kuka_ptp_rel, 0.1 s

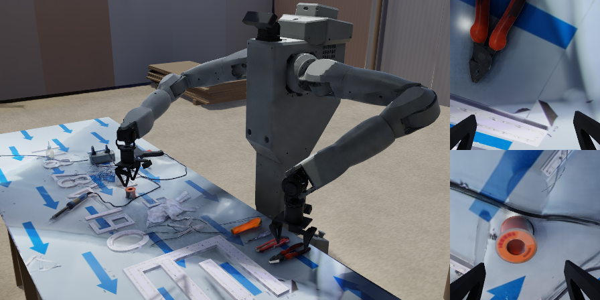R joints -61 -53 81 86 19 6 73, 605 -291 80, 2 1 -100, 76 65 2, 71. L joints 54 92 -86 -111 -37 -36 51, 372 499 99, -1 0 -100, -42 91 0, 90. Torso joints -71. Base. Head 0 54. Camera 1240 1435 877, -51 -79 -34, -84 55 0

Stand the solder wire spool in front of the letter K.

R: PTP_REL {A1 0.77, A2 0.00, A3 0.48, A4 -0.97, A5 0.47, A6 0.00, A7 -0.96}
R: GRIP(72.1)
L: GRIP(89.7)
